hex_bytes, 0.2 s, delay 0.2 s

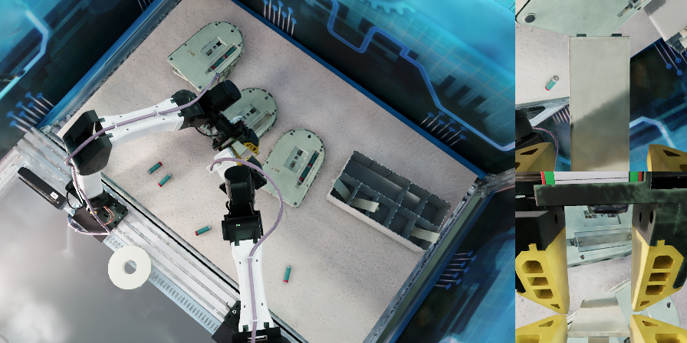R -34 1085 261, 1 65 76, 77 -49 40, 28. L -26 1123 293, 64 52 -57, 76 -50 41, 45. Camera 1281, 0 98 22, 100 0 0

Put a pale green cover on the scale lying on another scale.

800800800800800800C1B8008008008017FB7FBBCC
